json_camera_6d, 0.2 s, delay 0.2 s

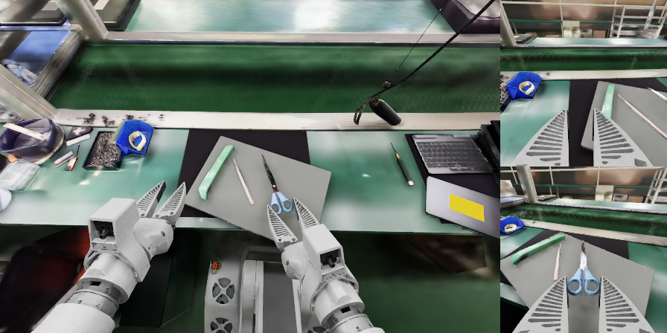R 81 101 487, -22 -48 85, 96 -25 11, 56. L -187 52 478, 7 -51 86, 100 6 -5, 42. Base. Camera 554, -1 -46 -89
{"right": {"position": [0.081, 0.101, 0.487], "rotation": [-0.154, -0.843, -0.514, 0.963, -0.246, 0.114], "gripper": 0.056}, "left": {"position": [-0.187, 0.052, 0.478], "rotation": [0.025, -0.860, -0.509, 0.997, 0.056, -0.046], "gripper": 0.042}, "base": [0.000, 0.000, 0.000]}

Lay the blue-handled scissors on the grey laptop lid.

{"right": {"position": [0.057, 0.114, 0.508], "rotation": [-0.182, -0.832, -0.523, 0.950, -0.286, 0.124], "gripper": 0.040}, "left": {"position": [-0.187, 0.052, 0.478], "rotation": [0.026, -0.860, -0.509, 0.997, 0.057, -0.046], "gripper": 0.041}, "base": [0.000, 0.000, 0.000]}
